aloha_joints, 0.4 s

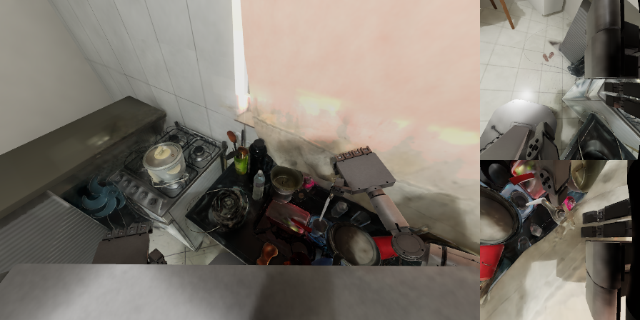R joints 109 -45 22 92 -77 -54 -77, 423 -414 338, 16 -27 -95, -75 59 -30, 55, tips -107 -42 149, -130 -99 148, -109 -120 150, -51 -80 42, -34 -101 42. L joints -29 -87 -43 131 118 -57 106, 139 325 270, -21 12 -97, 51 86 0, 129, tips -106 23 157, -177 161 136, -153 183 138, -46 83 41, -29 103 40. Torso joints 141. Base. Camera 36 1 915, 66 1 -76, 1 -100 -1
[-0.505, -1.517, -0.745, 2.280, 2.061, -1.003, 1.852, 0.77, -0.106, 0.023, 0.157, -0.177, 0.161, 0.136, -0.153, 0.183, 0.138, -0.046, 0.083, 0.041, -0.029, 0.103, 0.040, 1.907, -0.788, 0.386, 1.602, -1.336, -0.943, -1.342, 0.34, -0.107, -0.042, 0.149, -0.130, -0.099, 0.148, -0.109, -0.120, 0.150, -0.051, -0.080, 0.042, -0.034, -0.101, 0.042, 0.141, 0.000, 0.000, 0.000]

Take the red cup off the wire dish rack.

[-0.505, -1.517, -0.745, 2.280, 2.061, -1.003, 1.852, 0.76, -0.106, 0.024, 0.157, -0.176, 0.160, 0.136, -0.153, 0.182, 0.138, -0.047, 0.084, 0.040, -0.029, 0.103, 0.040, 1.897, -0.762, 0.435, 1.796, -1.210, -0.953, -1.556, 0.44, -0.106, -0.035, 0.153, -0.143, -0.111, 0.150, -0.123, -0.134, 0.152, -0.052, -0.080, 0.041, -0.035, -0.101, 0.042, 0.141, 0.000, 0.000, -0.001]
